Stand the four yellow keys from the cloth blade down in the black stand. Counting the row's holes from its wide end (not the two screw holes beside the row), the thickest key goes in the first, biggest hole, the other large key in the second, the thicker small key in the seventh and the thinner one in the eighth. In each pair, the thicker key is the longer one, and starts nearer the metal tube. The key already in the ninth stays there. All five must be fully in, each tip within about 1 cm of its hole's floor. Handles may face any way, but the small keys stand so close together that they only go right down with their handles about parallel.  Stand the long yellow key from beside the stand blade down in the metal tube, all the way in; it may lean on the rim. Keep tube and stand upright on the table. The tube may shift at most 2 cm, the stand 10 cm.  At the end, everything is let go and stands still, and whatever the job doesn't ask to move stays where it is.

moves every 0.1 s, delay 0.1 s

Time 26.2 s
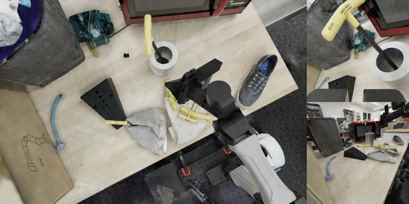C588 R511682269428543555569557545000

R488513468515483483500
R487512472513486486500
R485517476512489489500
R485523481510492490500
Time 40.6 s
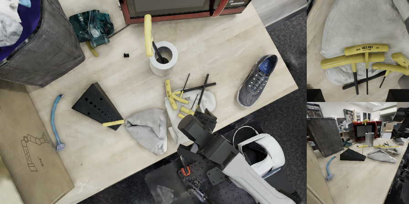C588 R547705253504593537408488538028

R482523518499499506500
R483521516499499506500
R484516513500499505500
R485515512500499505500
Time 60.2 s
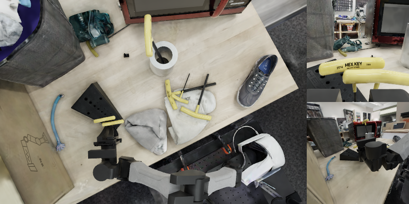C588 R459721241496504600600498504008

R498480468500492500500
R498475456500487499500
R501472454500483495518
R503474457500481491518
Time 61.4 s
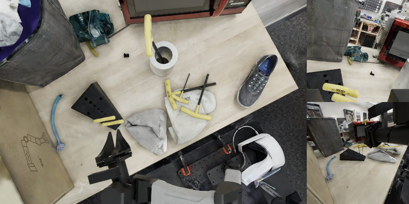C588 R469695231472512595590470531030

R523506512499487461500
R522503512499487462500
R521499512499487463500
R520496512498487464500
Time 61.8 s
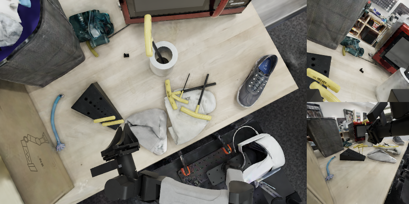C588 R477692236469522593574445538030

R521496512498488464500
R522496512498488464500
R523498512498487463500
R523498512498487463500
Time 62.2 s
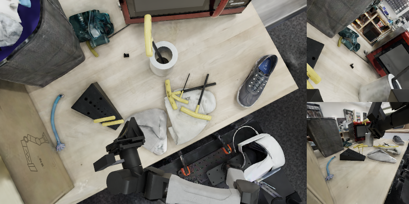C588 R484687242470531590554427543030

R524499513497486463500
R524499513496486464500
R525502514495484465500
R526504514494483466500
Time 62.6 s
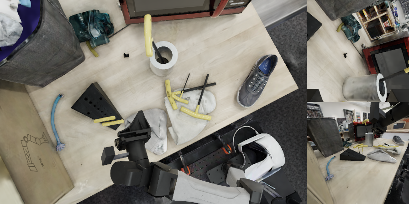C588 R493682248474542587524416548030

R527509514492481468500
R526512515490480469500
R525516515488478471500
R525520514487476473500
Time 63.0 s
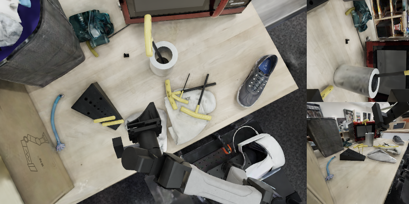C588 R503681254476552582500416554030

R524524514485475475500
R524529512483474476500
R523536512481473476500
R522541510480473476500
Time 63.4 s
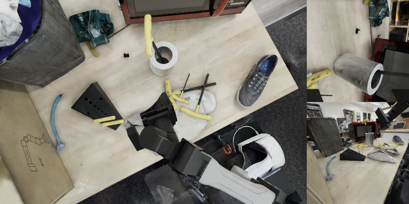C588 R513682262474565571476424561030

R522541509479472477500
R521539509479472479500
R520537510479472480500
R519537512479472480500
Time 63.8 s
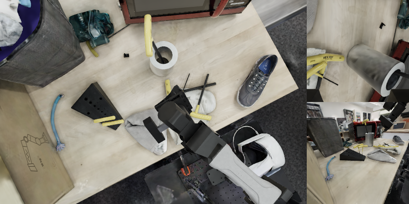C588 R525688268476580555453441566030

R515542511479473480500
R513544507479475482500
R510542503480478484500
R503534499484482489500
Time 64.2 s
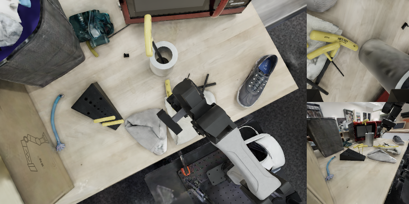C588 R534693275481591538433460562030

R501529500486485490500
R501528500487486492500
R502528503488488492500
R503529503488489492500
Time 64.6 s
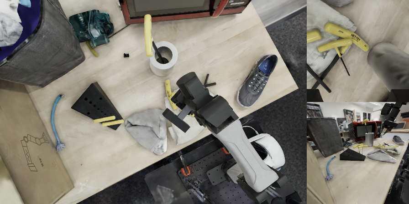C588 R536695276483594531425468558030

R501528502489490493500
R500527502489491494500
R501527502489491494500
R500526503489492494500
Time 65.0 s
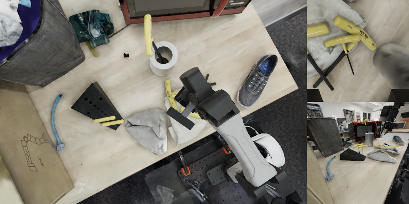C588 R538696277486595526421473555030

R498525501490493495500
R496524499491494496500
R495523498492495497500
R494523499493495498500
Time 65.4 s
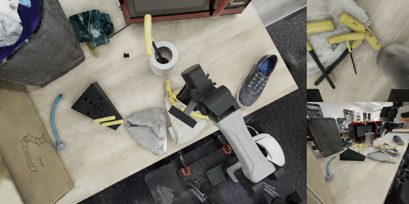C588 R539697278488596524419476554030

R494522499493496498500
R494523499493496498500
R495521499493497498500
R497516499495498498500
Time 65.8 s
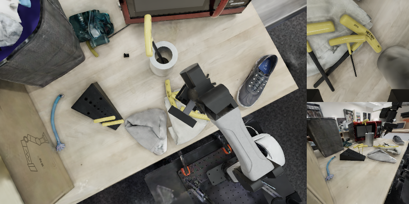C588 R538700278488597521418478553030

R499508498497499499500
R500502498
hold
hold
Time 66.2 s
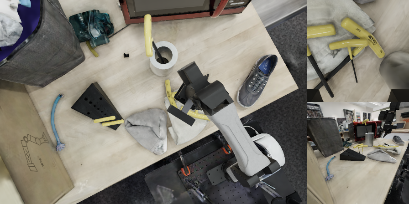C588 R538703278488598517417481552030

hold
R501507501498501503500
R501514502496502506500
R501525506494504511500
R499529511494506517500
R493529516496506519500
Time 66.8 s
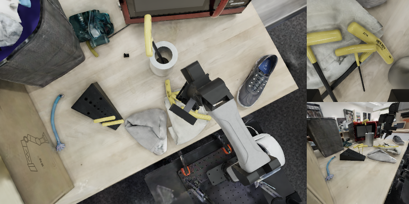C588 R540710276486599508419484557030

R488523518498505520500
R485512519502503517500
R483511517503501513500
R484511515504501509500
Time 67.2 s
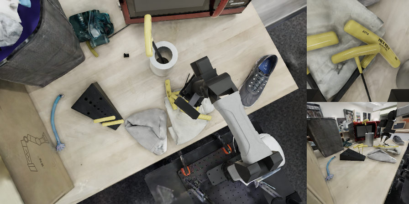C588 R541719277473596502426478563030

R486512514504501507500
R489510514504501505500
R490508514504501504500
R490508513504501504500
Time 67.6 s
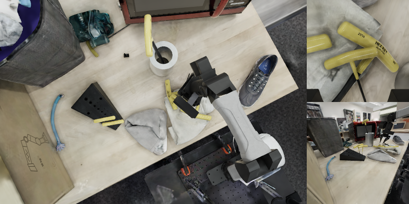C588 R539722278468595501427475563030

R491509512504501503500
R491510511503501503500
R490510511503501502500
R491507511504502502500
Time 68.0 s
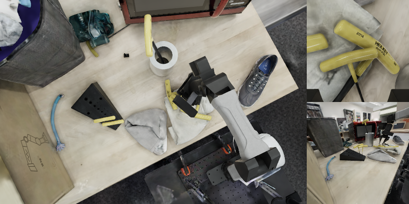C588 R538725279467595501427474563030

R492505510504502502500
R494502510504502502500
R494500510504502502500
R494500510503502502500
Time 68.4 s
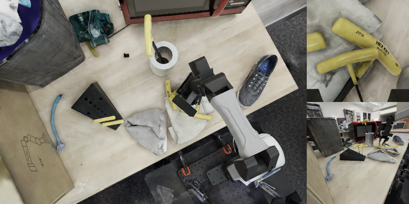C588 R538726279467594502427474563030

R494500509503502502500
R495500508503502502500
R496500506
R497500503
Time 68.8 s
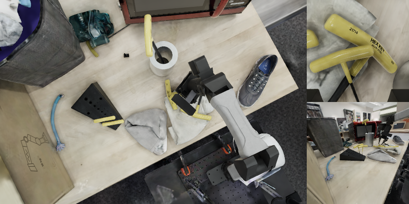C588 R537726281466594505428470563030

R498501500
R499502498
R500502498
R501502498
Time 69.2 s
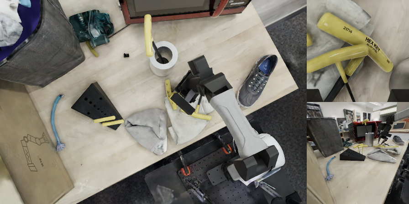C588 R536726282465594506429470563030

hold
hold
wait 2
R501500499499500500469
R501500499499499500469
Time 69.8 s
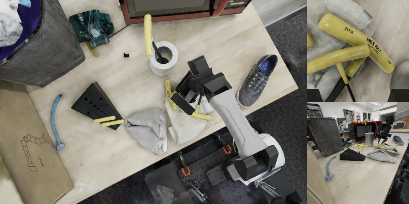C588 R536726282465594506429470563024

R500500499500499500483
hold
hold
hold
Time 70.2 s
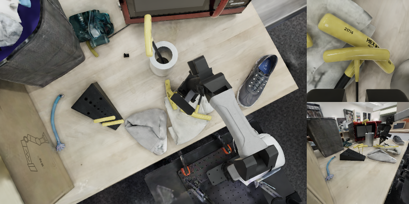C588 R536726281465594505429470564002

R501487499
R501474499
R499458498500500499498
R496445499502501500498
R487443489505505499498
R480449475507509497498
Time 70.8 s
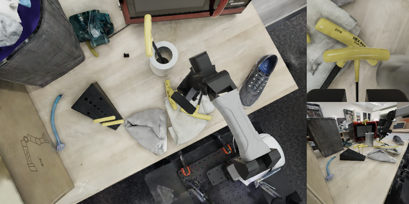C588 R534712284463592510430465562002

R472453464510514496498
R469442462516519497498
R471434467521523499498
R472433473524527501498
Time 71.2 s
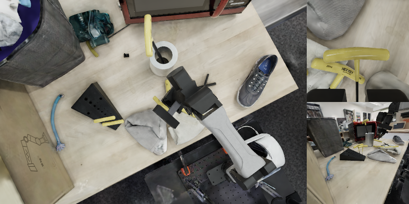C588 R521706271469594515430466564002

R476439484524528504498
R480444489523527507498
R486452494520525508498
R483456496519525511498
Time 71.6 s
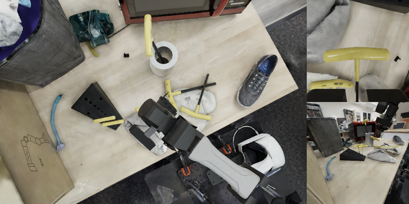C588 R508692259474589538442454567002

R477460495519524513498
R480471498516520512498
R475479496515520514498
R474480498516521517498
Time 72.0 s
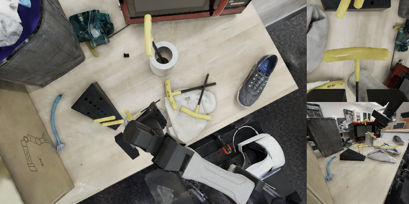C588 R501686254474581552455442568002

R469479498517522521498
R464478496518521524498
R463479494517521527498
R464481494517521527498
